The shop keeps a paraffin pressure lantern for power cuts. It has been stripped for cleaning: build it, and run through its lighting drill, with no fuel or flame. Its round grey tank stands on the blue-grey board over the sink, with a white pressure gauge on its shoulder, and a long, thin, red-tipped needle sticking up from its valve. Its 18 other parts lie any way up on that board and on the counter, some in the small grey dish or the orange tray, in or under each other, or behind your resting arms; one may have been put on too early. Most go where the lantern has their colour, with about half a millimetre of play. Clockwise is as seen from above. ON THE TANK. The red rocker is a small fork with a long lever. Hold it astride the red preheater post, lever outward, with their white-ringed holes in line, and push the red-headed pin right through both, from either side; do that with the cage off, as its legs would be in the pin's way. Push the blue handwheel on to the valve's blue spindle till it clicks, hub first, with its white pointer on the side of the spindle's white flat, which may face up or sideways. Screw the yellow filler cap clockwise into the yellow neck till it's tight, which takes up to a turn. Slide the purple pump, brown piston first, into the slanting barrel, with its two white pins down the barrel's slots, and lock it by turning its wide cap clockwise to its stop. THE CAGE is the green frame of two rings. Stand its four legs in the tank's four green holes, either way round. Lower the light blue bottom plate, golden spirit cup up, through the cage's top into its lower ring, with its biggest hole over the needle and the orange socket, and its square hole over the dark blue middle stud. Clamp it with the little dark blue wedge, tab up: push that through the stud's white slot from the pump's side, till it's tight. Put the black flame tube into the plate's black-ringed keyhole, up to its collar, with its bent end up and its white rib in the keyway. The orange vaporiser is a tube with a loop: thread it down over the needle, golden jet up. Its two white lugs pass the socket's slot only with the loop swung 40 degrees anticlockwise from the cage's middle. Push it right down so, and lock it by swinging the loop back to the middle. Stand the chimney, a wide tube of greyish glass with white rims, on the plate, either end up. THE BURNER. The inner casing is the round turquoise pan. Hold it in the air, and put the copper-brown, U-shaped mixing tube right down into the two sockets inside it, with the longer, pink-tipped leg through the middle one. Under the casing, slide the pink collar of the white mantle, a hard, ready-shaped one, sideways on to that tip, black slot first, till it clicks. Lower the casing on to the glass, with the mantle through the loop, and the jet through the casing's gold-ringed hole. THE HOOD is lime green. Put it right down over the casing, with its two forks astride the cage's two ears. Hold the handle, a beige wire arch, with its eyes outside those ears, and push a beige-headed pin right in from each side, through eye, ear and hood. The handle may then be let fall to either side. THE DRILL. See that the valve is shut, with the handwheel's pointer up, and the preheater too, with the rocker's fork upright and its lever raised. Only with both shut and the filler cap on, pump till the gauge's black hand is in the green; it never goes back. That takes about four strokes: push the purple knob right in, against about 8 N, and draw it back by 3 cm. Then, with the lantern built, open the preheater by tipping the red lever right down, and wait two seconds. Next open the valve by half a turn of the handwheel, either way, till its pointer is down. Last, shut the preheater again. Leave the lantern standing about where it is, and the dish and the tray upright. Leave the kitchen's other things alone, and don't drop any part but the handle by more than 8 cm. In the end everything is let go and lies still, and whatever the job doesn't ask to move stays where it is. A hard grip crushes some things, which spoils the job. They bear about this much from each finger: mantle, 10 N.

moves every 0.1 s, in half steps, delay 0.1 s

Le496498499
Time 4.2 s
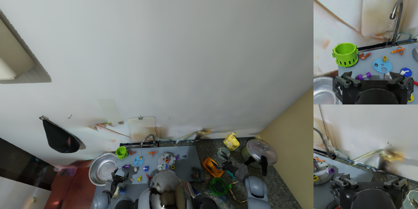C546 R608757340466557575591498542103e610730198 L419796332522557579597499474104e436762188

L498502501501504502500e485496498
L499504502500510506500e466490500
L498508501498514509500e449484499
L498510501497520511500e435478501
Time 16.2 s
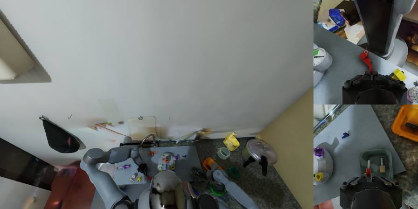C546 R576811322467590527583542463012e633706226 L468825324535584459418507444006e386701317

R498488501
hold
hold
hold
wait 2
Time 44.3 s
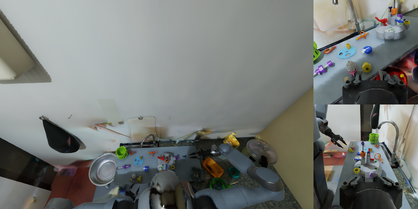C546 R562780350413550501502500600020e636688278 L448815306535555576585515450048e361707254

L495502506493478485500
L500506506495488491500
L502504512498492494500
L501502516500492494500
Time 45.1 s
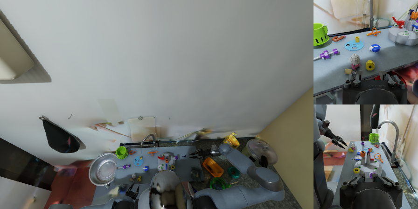C546 R562780350413550501502500600020e636688278 L447817308527556578595500467048e361712249

L502496508
L500496508
L500496506
L500496506
L501498504
L501498504
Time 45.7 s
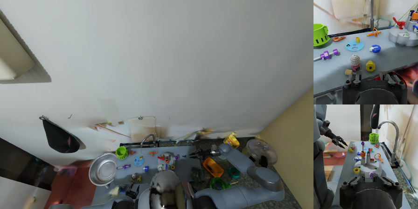C546 R562780350413550501502500600020e636688278 L447817308527556578595500468048e361713248

hold
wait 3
L507508515502502499500
L512514528
L507516529504500499500
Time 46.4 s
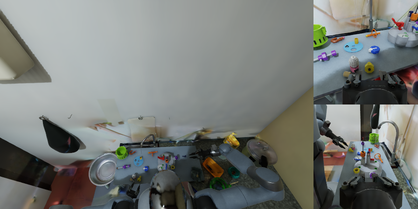C546 R562780350413550501502500600020e636688278 L448818310528555578594500467048e361714247

L505514524
L501516516
L500510515
L498508509
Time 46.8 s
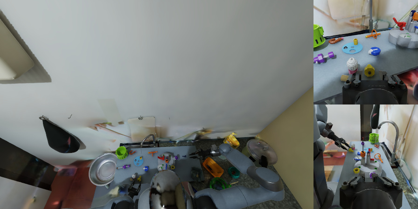C546 R562780350413550501502500600020e636688278 L450820315529554579594500466048e362719244

L500506506
L500508508
L501510510
L499510511
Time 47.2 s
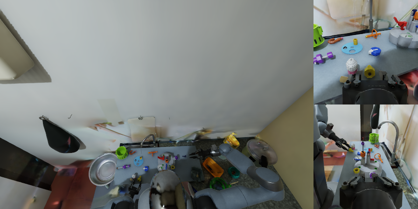C546 R562780350413550501502500600020e636688278 L450821317529554579594500466048e362721243

L498508509
L499506504500500500468
L498504501500500500468
L496504499500500500477
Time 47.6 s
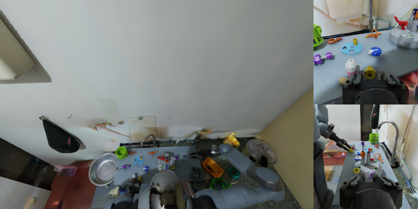C546 R562780350413550501502500600020e636688278 L451822318529554579594500466034e363722242

L496502499500500500487
L498502499501500502487
L498502499501500502487
hold
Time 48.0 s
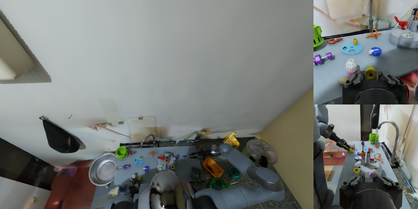C546 R562780350413550501502500600020e636688278 L451822318529554579594500466030e362721243

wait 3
L499472498
L501442498501502502490
L513440496511516503490
L519454494521526506490
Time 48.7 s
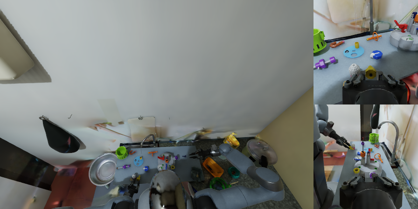C546 R562780350413550501502500600020e636688278 L450815318529552580593503464030e361716247

L509472489521528513490
L507474488521526515490
L507474489522526512490
L507474488522528512490
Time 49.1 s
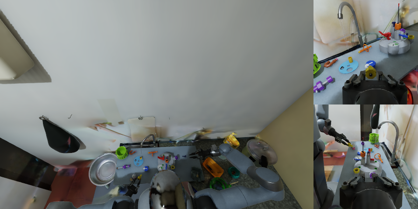C546 R562780350413550501502500600020e636688278 L453807317542541581583518448030e361709252

L503476491521528513490
L505474490521528513490
L508472491523528514490
L507472494522528512490
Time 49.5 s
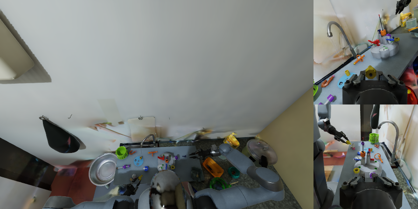C546 R562780350413550501502500600020e636688278 L455801315557532576566537435030e361702257

L507470496524528511490
L506468498525528513490
L506468498525528513490
L506466500524528511490
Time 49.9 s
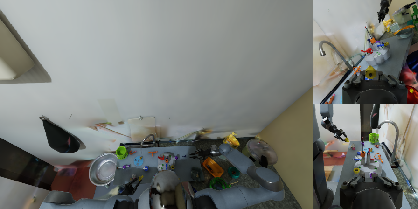C546 R562780350413550501502500600020e636688278 L456795313568526569551551431030e361697261

L508470500524528511490
L510470499525528513490
L513476500524528511490e507476525
L517480501526528511490e506484519
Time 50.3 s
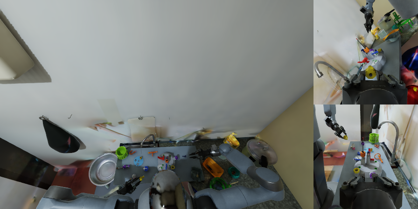C546 R562780350413550501502500600020e636688278 L459789312579521557531567433030e363691265

L520490496524530511490
L522494497522530510490
L523494501522530510490
L526494503524530510490
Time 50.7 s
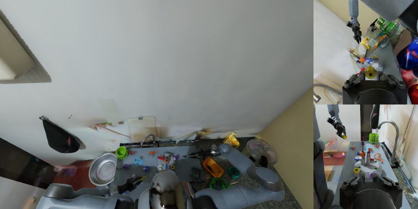C546 R562780350413550501502500600020e636688278 L463787311589519542511580440030e363690267

L528494504524530510490
L526494505524530510490
L526492505526530509490
L526492505526530509490e497518497
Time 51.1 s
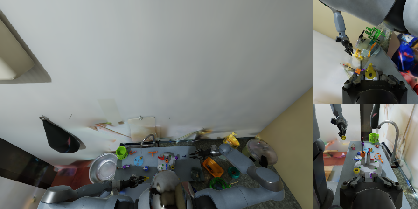C546 R562780350413550501502500600020e636688278 L469787310595520524493589454030e362693264

L526492505524528510490e498520499
L526498496522530510490
L529496498522530510490
L526496503522528510490e503506537
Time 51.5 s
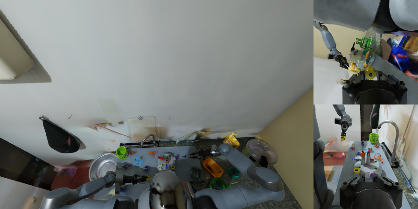C546 R562780350413550501502500600020e636688278 L474786310597525506477594473030e361698263

L525494501523528508490e516446608
L530500489522534510490
L526500490521532506490
L525494494522532504490
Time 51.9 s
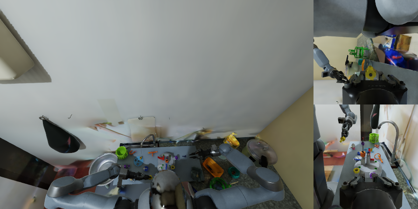C546 R562780350413550501502500600020e636688278 L479785311594532491468595496030e364694276

L521494494521532502490e536462585
L520492492520532498490e542462583
L516494489520532498490
L516492491520532496490
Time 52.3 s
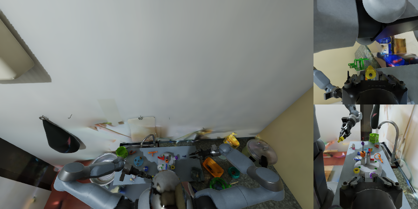C546 R562780350413550501502500600020e636688278 L483784309590535474469593519030e371688292

L517490493520532496490
L517492493522532496490e540482557
L517492493521534494490e541482554
L517492493520534496490
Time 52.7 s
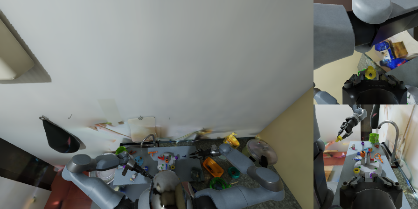C546 R562780350413550501502500600020e636688278 L486782308583537459479590539030e378684302

L517492495520532496490
L519490492521532494490
L519490492521532494490
L516490491520532496490
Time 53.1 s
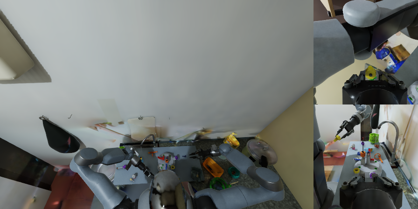C546 R562780350413550501502500600020e636688278 L490780306573542446494583556030e386681311

L517490493520534496490
L517488495522534496490
L518488497523532493490
L517488495521532494490
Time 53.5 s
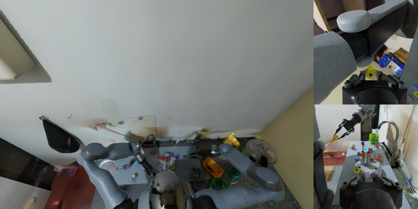C546 R562780350413550501502500600020e636688278 L493778305560549437511573567030e394678317

L517488495522534496490
L518486497524534495490
L518486497522532496490
L517486495522532496490
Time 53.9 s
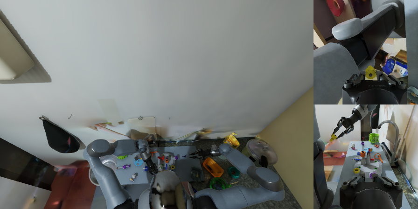C546 R562780350413550501502500600020e636688278 L496776304546557432531562573030e402673321

L517488495521534494490
L517486493521534494490
L517488495522532496490
L517486493522534496490
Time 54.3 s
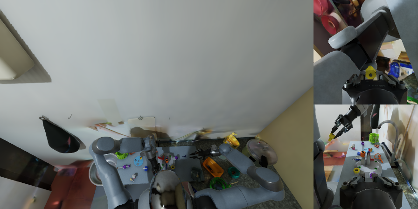C546 R562780350413550501502500600020e636688278 L499774303533566432550549572030e411669324

L519490492522534496490
L520492496524532495490
L530508516527530494490
L539520534530526495490
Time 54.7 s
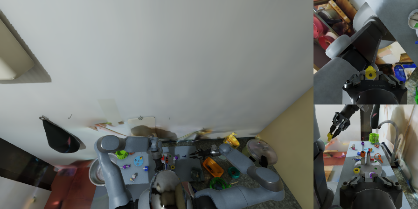C546 R562780350413550501502500600020e636688278 L504774304518578440569533564030e420663325

L544530547527516498490
L541532552522508497490e531518520
L539534553522506497490e520528523
L528524531512504498490
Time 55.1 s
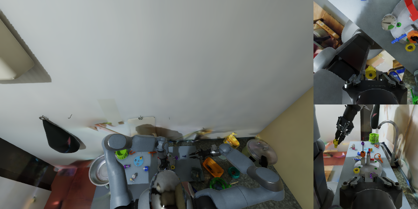C546 R562780350413550501502500600020e636688278 L511781315515587454575521563030e429663328

L530524529512504498490
L532534545516502497490
L537538547518504499490e520536523
L524526532512502498490e503540522
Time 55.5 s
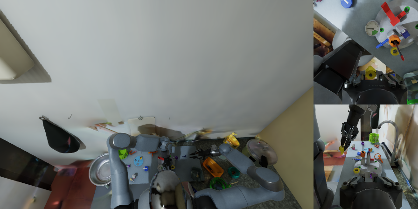C546 R562780350413550501502500600020e636688278 L517786322514591462576514563030e433666331

L531524528511502497490
L533530540516504497490
L532532538515504500490e520536519
L524528532512502498490e506542519
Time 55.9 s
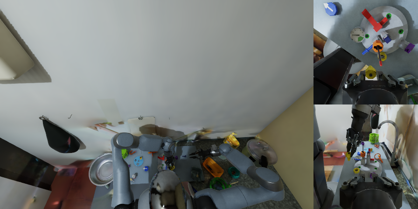C546 R562780350413550501502500600020e636688278 L523791330515595472578506562030e436671334

L519514513
L513514509504500499490
L514520511504502501490e500536513
L511522509504502501490e494544516
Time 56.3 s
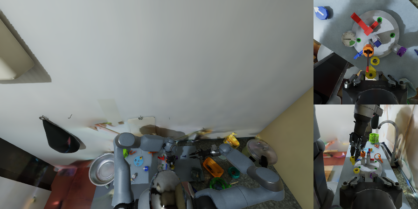C546 R562780350413550501502500600020e636688278 L526795335515596477579502562030e438677336

L511516503
L507510504501500498490
L506510505
L505512503502502499490e490534509
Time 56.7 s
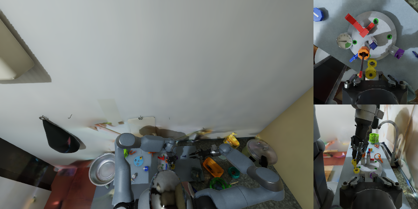C546 R562780350413550501502500600020e636688278 L527798337515597479579501562030e437682338

L506512505e490540509
L508510500501500498490
L507508502
L503504497
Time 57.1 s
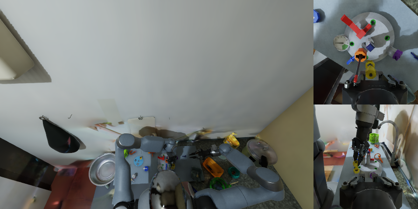C546 R562780350413550501502500600020e636688278 L528800338515597481579499561030e436687339

L500502494e495518504
L501502496e495516504
L502502491
L503500495
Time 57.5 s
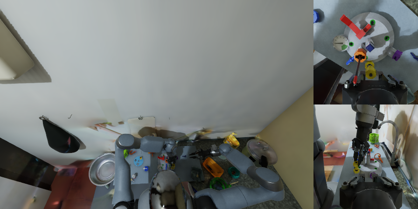C546 R562780350413550501502500600020e636688278 L528800338516597481579499561030e436688340

L501502498
hold
hold
hold
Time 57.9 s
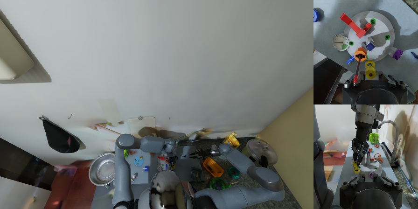C546 R562780350413550501502500600020e636688278 L528800338516597481579499561030e436689340

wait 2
L498502501
L496504501498502501490
L496508501
L499514504e491532505
L499516504e489536505
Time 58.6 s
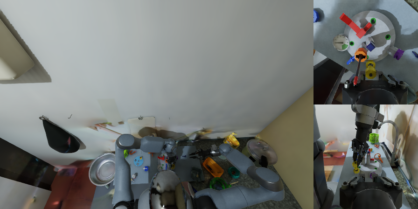C546 R562780350413550501502500600020e636688278 L528801338515597480580500560030e435690340

L502514501
L501512504
L501512504
L501510502
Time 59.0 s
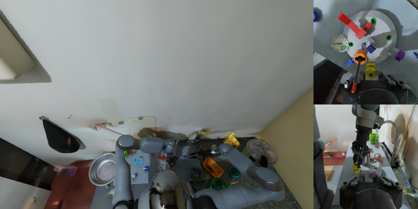C546 R562780350413550501502500600020e636688278 L528804338515597480580500560030e435695341

L501510502
L501512504e496518501
L501512502e496520501
L499510502
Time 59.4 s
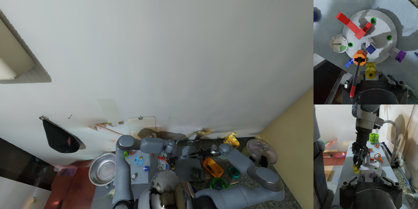C546 R562780350413550501502500600020e636688278 L528805338515597480580500560030e434697341

L498508501
L498508501
L498508501
L498508501
L498508501
L498508501
L498508501
L498508501
L498508501
L498508501
L498508501
L498508501
L498504501
L500500500
L500502500500500500515
L500502500500500500515
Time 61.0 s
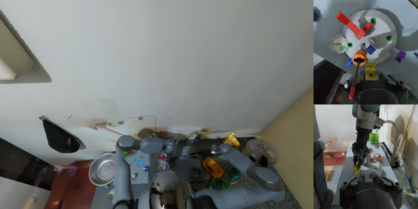C546 R562780350413550501502500600020e636688278 L528805338515597480580500560031e434697341

L500502500500500500512
hold
hold
hold
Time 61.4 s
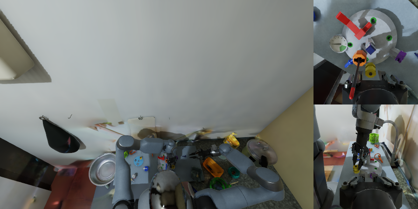C546 R562780350413550501502500600020e636688278 L528805338515597480580500560043e434697341

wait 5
L503472495
L506446492
L508420491498494499500
L503414491493486498500
L501408489488476493490
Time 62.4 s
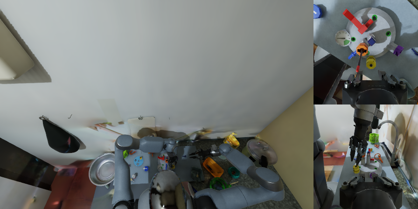C546 R562780350413550501502500600020e636688278 L529795335516596478578501563043e432693340

L500404487483470493490
L499408490481470493493
L501412489481470493500e460462479
L496428493482468495500e461460476
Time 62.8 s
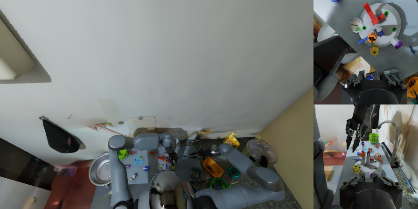C546 R562780350413550501502500600020e636688278 L530777332526591469563508577034e423690337

L490442501484468496500
L488462502482468497500
L489474503483468499500e467476481
L487488500481468499500e473470479
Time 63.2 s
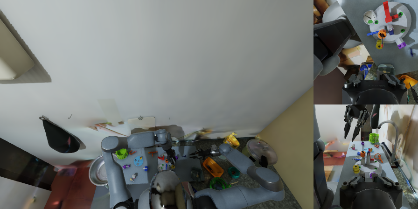C546 R562780350413550501502500600020e636688278 L528767331537586464543518588034e415686333

L481490508484468501500
L481490508482468501500
L487492504479468500500e473484479
L488494502479468498500e477472478
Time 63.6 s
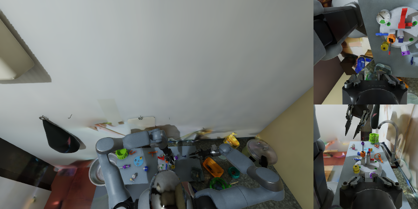C546 R562780350413550501502500600020e636688278 L526765332546580462521532593034e408684330

L482492510484468501500
L481490508484468501500
L484490503481468499500e474478475
L487494500479470500500e482468474
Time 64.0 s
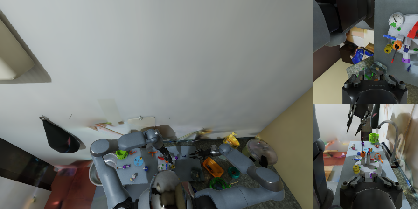C546 R562780350413550501502500600020e636688278 L523764333557573463496547588034e402682325

L483492507482470503500
L483490507482468501500
L483490505483468499500e478466469
L484492503481468499500e488452466
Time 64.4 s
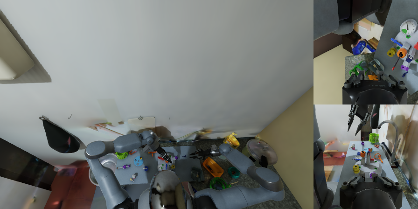C546 R562780350413550501502500600020e636688278 L521763334564569466479558579034e397679321

L483492505482468501500
L482492503482470501500
L484490503484470501500e492458467
L487488504484468501500e498448467
